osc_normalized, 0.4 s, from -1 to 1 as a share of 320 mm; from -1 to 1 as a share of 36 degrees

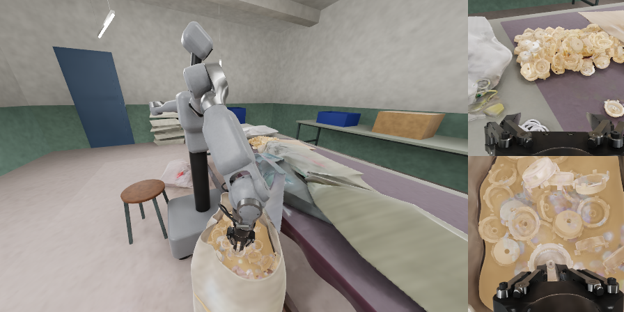R -15 -711 -42, 0 20 -98, 87 -47 -10, 11. L 297 425 228, 72 -36 -59, -42 -91 4, 88. Camera -176 -1035 471, 38 85 -37, 91 -40 1

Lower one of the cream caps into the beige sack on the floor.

[-0.002, 0.003, -0.019, 0.000, 0.000, 0.000, 0.88, 0.000, 0.000, 0.000, 0.000, 0.000, 0.000, -1.00]
